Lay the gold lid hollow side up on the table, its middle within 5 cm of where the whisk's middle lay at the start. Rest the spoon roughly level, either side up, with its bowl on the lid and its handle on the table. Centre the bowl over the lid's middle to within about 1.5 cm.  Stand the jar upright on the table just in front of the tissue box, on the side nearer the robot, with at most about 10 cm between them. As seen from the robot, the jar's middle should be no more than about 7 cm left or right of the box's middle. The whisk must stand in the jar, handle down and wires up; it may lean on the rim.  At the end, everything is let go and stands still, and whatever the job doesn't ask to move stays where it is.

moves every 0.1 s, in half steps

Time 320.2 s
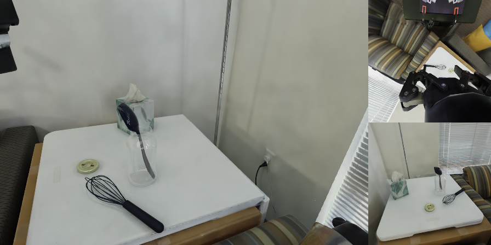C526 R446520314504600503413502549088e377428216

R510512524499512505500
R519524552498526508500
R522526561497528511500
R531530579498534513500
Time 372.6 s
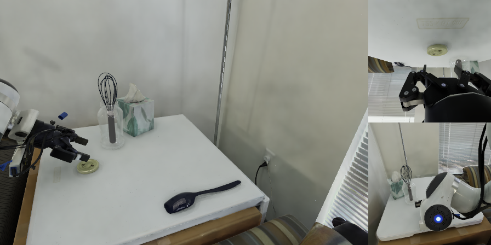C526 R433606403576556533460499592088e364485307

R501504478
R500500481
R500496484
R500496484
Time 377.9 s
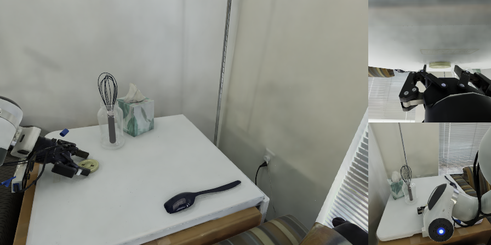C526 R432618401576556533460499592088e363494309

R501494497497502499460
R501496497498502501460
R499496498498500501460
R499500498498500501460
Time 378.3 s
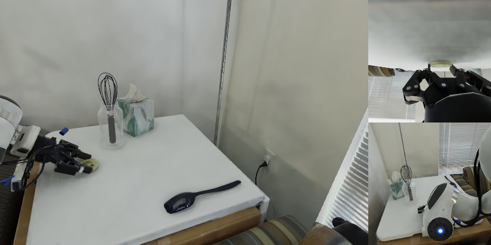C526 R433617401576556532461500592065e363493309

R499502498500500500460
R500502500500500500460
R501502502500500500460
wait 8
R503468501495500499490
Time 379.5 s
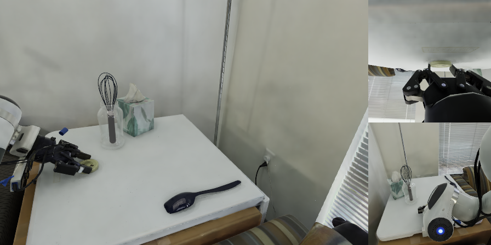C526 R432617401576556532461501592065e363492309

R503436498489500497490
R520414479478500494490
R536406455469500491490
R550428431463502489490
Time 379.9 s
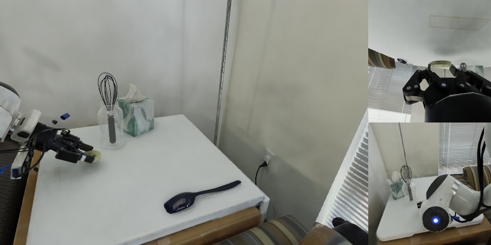C526 R437606400579555527460512591065e365485307

R558456417462502490490
R553478420465502493490
R553490420465502493490
R555492421464502491490
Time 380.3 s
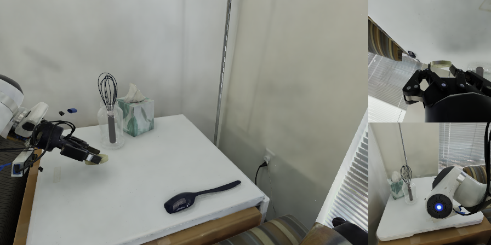C526 R445602390582555518462529588065e368479306

R550492428469502491490
R531492451440476489490
R513494471408450487490
R502492487390434486490
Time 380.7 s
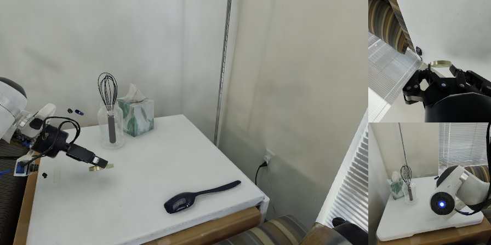C526 R451602382584553510454560565065e371477306

R500490496415446490490
R502488499410440489490
R504488500397430487490
R504490500386424484490
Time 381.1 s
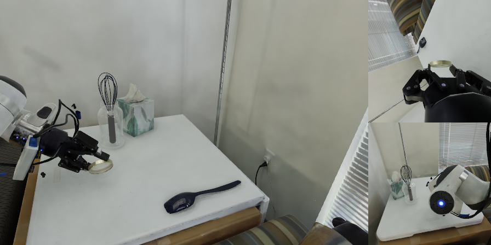C526 R450602382584554509445583510065e374475306

R504492500411442488490
R504492500408440487490
R505492501401434486490
R505494501421446489490
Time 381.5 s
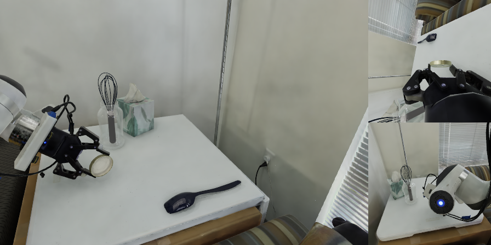C526 R450602381584554509456576452065e377474306

R507494503414442488490
R507494503404434487490
R505494504424446489490
R526496482443468490490
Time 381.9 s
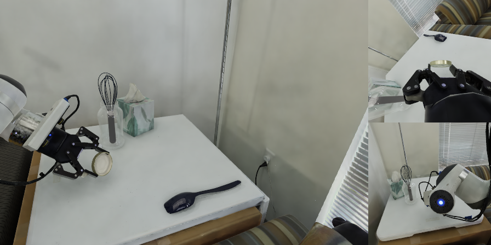C526 R451602381584554509478548415065e379473305

R547498458458484488490
R554500449465492488490
R561506438468496489490
R563508434468496489490
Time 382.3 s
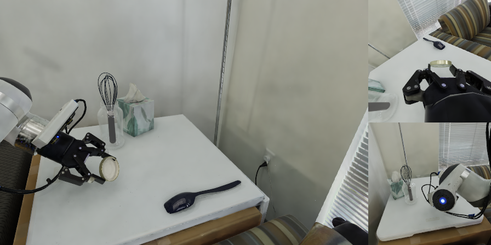C526 R458602374586550501484530406065e382473306

R559510439472496489490
R562518440471496487490
R562522444470496485490
R561524450472496484490
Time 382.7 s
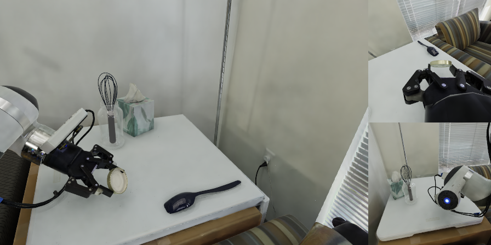C526 R466603363588546493485514402065e384474306

R549534464477496485490
R537538480483496487490
R529538494487496489490
R525536504489496490490
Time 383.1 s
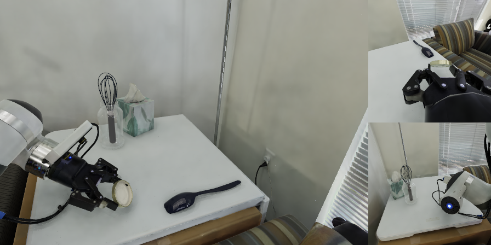C526 R470607358590542489486504401065e385479308

R522532510494496490490
R519532512498498492490
R515530514499498494490
R513530513499498494490
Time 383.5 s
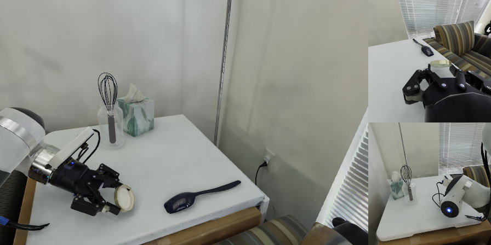C526 R471610357591540489488500401065e385482309

R513530513499500494490
R513528511
R513522511
R512518509
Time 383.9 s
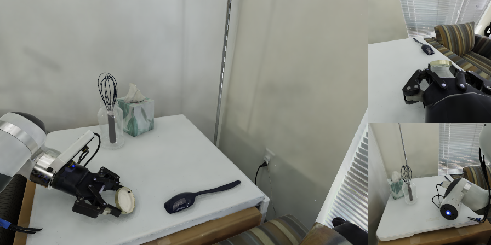C526 R471613358591539489488499401065e385485310

R511514507
R510512508
R510512508
R509510507
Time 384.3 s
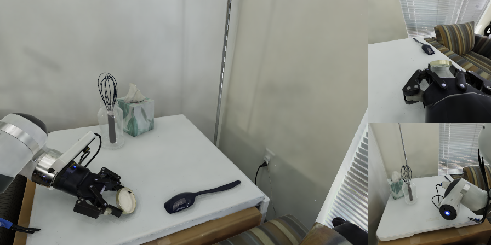C526 R471614358591539488488499401065e385486310

R508508505
R507504503
R504504502
hold
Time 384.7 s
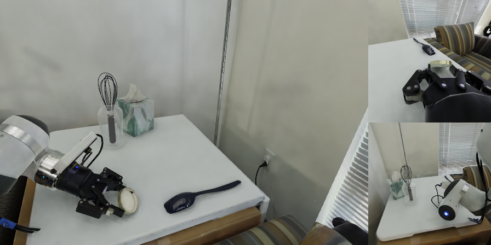C526 R472614359592537488487499401065e385488311

hold
R497504499
R497504499
R497502499501498502524
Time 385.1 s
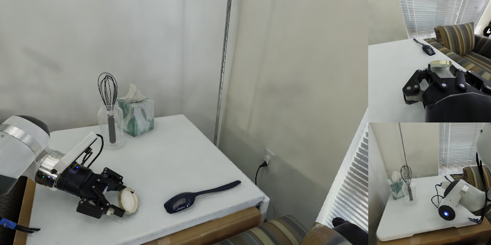C526 R473614359592537488487500401065e385488311

R497502499501498502524
R497502499501498502524
R499496498500500500516
R499490498500500500506
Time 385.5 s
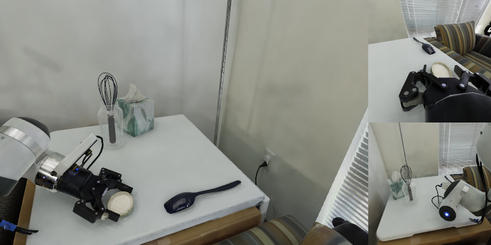C526 R473615359592538488488500401088e385489311

R498488501
R500462500503498505500
R501436502504498511500
R524416505511496522500
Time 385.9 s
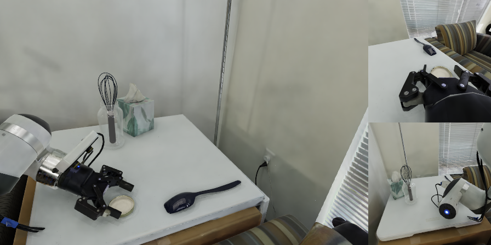C526 R473613360591540490488502401088e386486310

R545404508513494534500
R568420509515492540500
R582440505514490543500
R570462500510492536500
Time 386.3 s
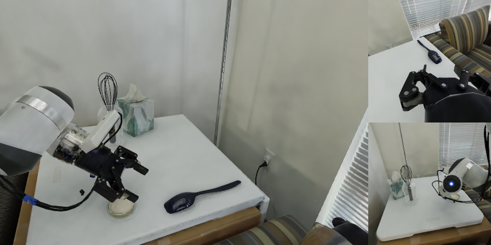C526 R484604364583556497489510401088e394475306

R568474504509490534500
R565482512509488534500
R553482519507488528500
R565480527510488529500
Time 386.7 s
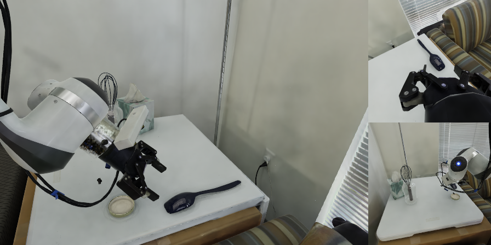C526 R494603364574567502490515402088e405472302

R571482530512488532500
R564482529511490531500
R571482530511488531500
R569482531511488531500
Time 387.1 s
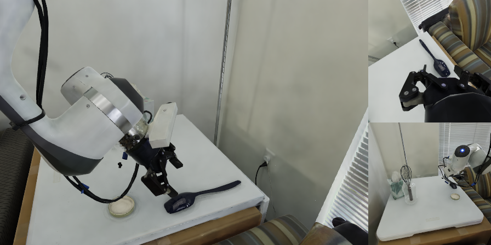C526 R505601368561578510490520403088e419472296

R563484532512488528500
R546486526508490521500
R540490525507490516500
R531494526506490515500
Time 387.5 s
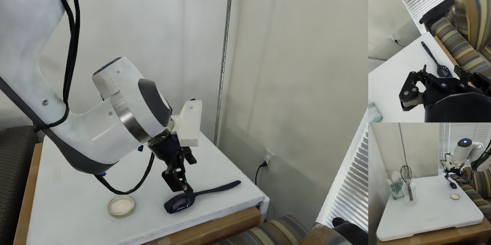C526 R513600370552584515489524404088e431473290

R530496527505490513500
R530496524505492513500
R530496519504492511500
R529496518503492510500
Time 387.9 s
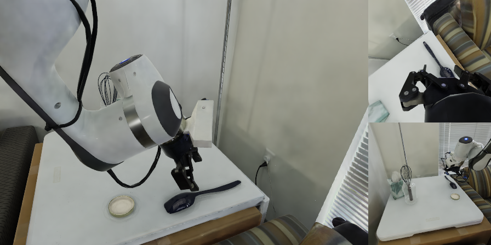C526 R516600372546587519489527404088e437475286

R525496515502492508500
R525494515501492506500
R523494515501494506500
R519494512518536515500
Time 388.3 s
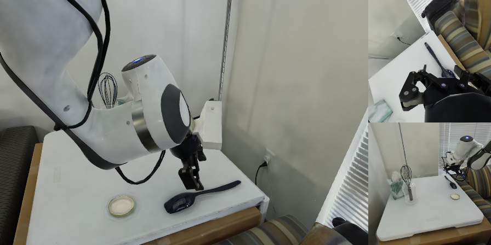C526 R519600373543588522487530406088e440477284

R515494510538578524500
R508494509552612529500
R505492509559628533500
R502492511562634533500
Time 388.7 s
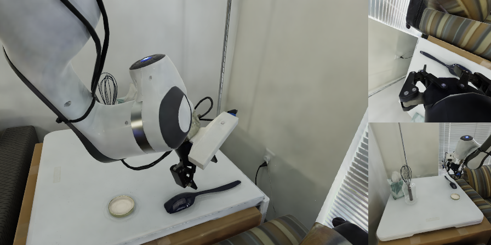C526 R521600373541589522435545438088e439478286

R500492507563636532500
R499494505563636532500
R498494501563636532500
R496496498564636534500
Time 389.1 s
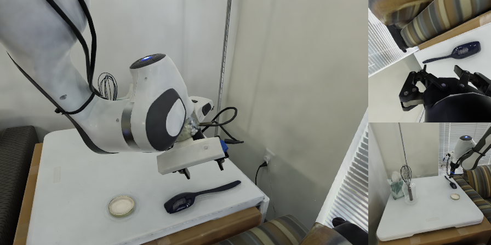C526 R521599374541588522409539514088e433478291

R495496496564638534500
R495496496564638534500
R495496496563638535500
R493498497544594523500
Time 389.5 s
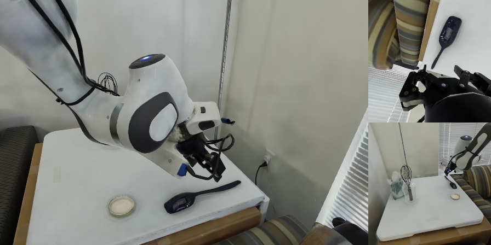C526 R521599375541588522440508579088e428479295

R492498495524552513500
R494500494509522507500
R497500490502508503500
R497500490
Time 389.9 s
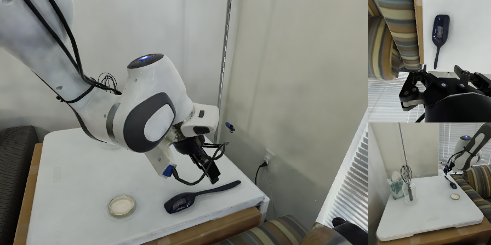C526 R521599375542588522453500588088e426480296

R494500494
R492500495
R493500497
R495498499
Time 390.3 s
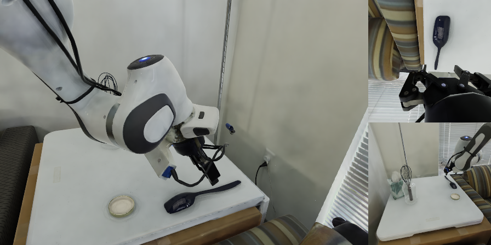C526 R521599374542588522453500589088e426479296

R495496499
R496496500
R497496499
R497496499
R498496497
R498496497
R498498497
hold
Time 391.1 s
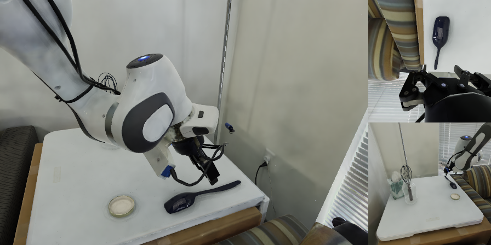C526 R521599374542588522453500589088e426479296

hold
hold
hold
hold
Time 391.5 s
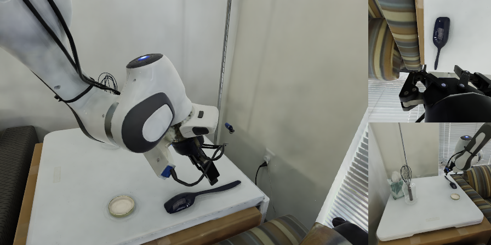C526 R521599374541588522453500588088e426479296

hold
R499528503501500502460
R500550504501500502460
R503566505500500500460
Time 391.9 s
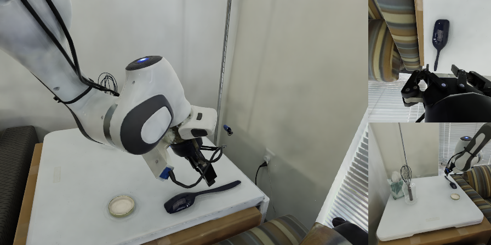C526 R519601373540589521453500588069e426480296

R510560506502500499466
R516556511503500498476
R520550518505500497487
R523546519506500494500
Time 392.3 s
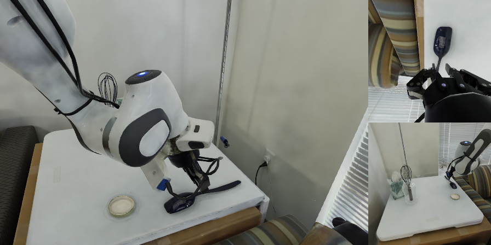C526 R518608372539590520453501588040e427483297

R524542521506500494500
R524540521506500494500
R524536521507500496500
R523534519507500496500
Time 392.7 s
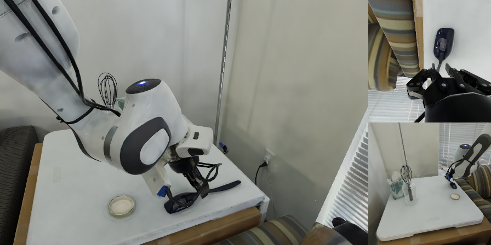C526 R518612372539590520453501588040e428487298

R523534519507500496500
R523532519507500496500
R521526520507500496500
R521522520505500497500
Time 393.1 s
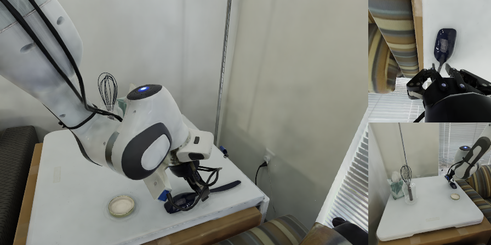C526 R519614372539590520452501588040e428489298

R518516519504500495500
R517514518505502497500
R517514518505502497500
R516514516505502497500
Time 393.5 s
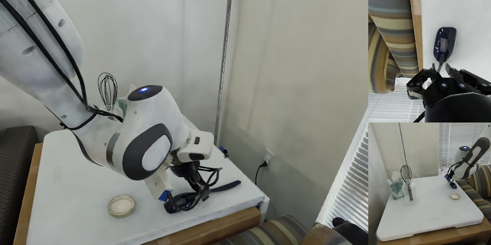C526 R519615373540590520453501588040e429490298

R515514514
R513510511
R510504508
R506498506
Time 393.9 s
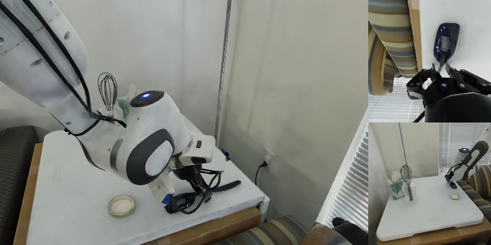C526 R521617374541589522453500588040e429493299

R500496504
R498494501
R497496499
R496498498
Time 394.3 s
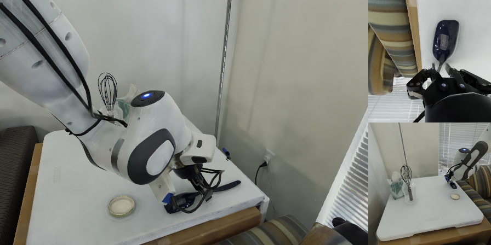C526 R521617375541588522453499588040e430494299

R496498498
R496498498
R496498498
R496498498
R498498497
R498498497
R498498497
R498498497
R498498497
R498498497
R498498497
R498498497499498498460
R498498497499498498460
R498498497499498498463
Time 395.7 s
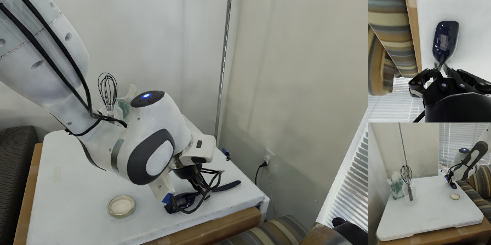C526 R521617375541588522453499588021e430493299

R498498497499498498474
R497496499499498498484
R498498501499498498490
R500498500500500500490
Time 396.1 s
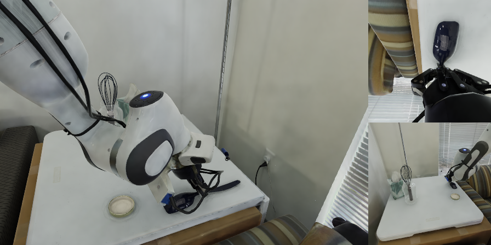C526 R521617374541588522453500588010e429493299

R502498499500500500490
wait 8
R497470499498504501490
R492440498498510501490
R463432489499516503490
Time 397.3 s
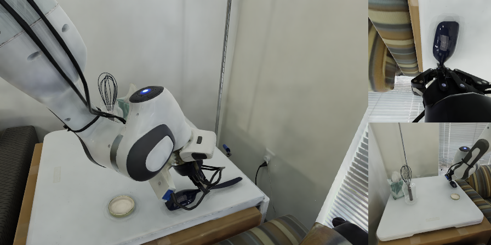C526 R522612375542588522454500589010e428490299

R430438481498520504490
R409454472497522507490
R396474466495522508490
R393486461498522508490
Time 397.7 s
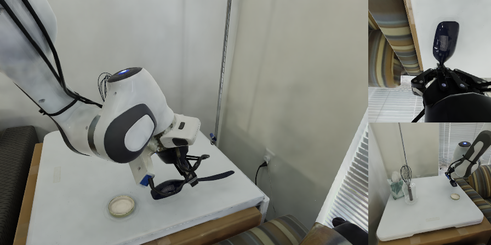C526 R511606373543588518461500592010e419481301

R394494458498522508490
R419494465500518504490
R421494468502518503490
R420494471502518503490
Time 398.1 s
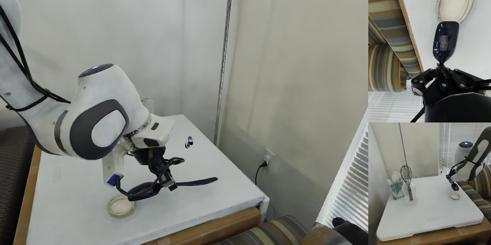C526 R498606368542590514467501595010e409475303

R418494472502518503490
R429494479503516501490
R448506487503514501490
R467518492504512500490
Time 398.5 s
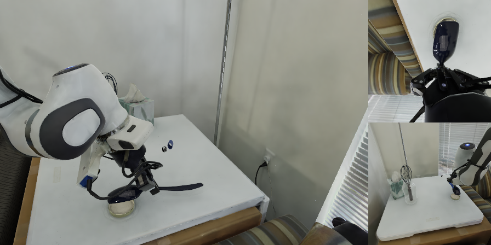C526 R487607364542590511473501596010e401472304

R481526495504510500490
R493524500504508500490
R499526505503508498490
R502528511503506498490
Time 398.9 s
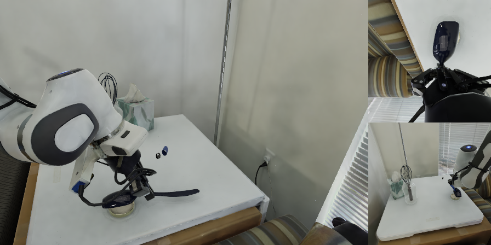C526 R485610362541591510475501597010e400473304

R502530515503506498490
R503532517505504497490
R503532521506504499490
R504532523506504499490
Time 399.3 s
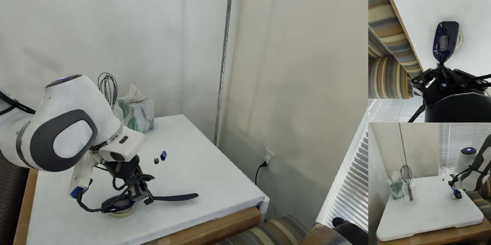C526 R484612361542590509475502597010e399474305

R506526522506506499490
R508520525506506499490
R511516526506504499490
R509514527506504499490
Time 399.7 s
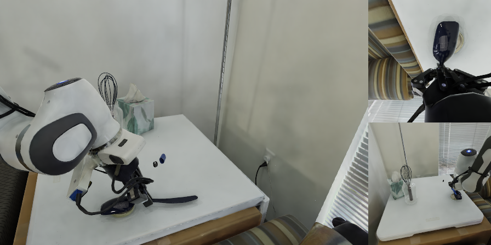C526 R484613361542590509476501597010e399476305

R508514525504504500490
R508514525504504500490
R508514521
R506512515
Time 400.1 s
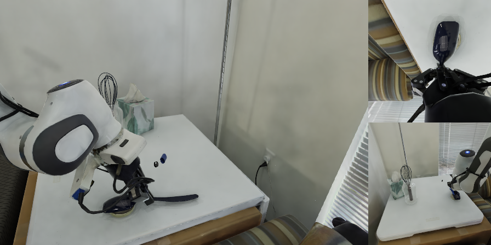C526 R485614363542590510477500597010e399477306

R505508509
R502502503
hold
R499496498
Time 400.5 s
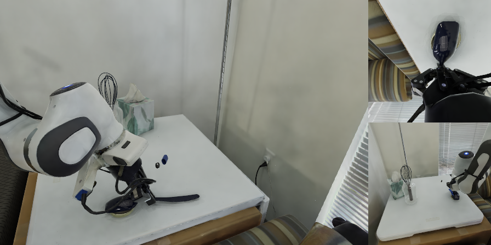C526 R486616364543590511477499597010e400479307

R498496497
R495496496
R495496496
R495496496
R495496496
R495496496
R495496496
R495496496
R495496496
R497496495
R498496497
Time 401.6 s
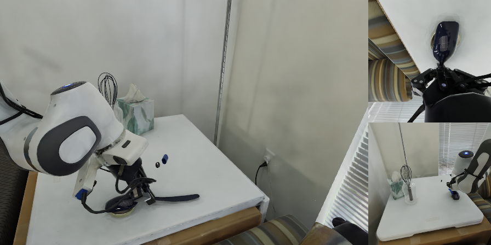C526 R485615365542590510478499597010e400479307

R498498497
R498498497
hold
hold
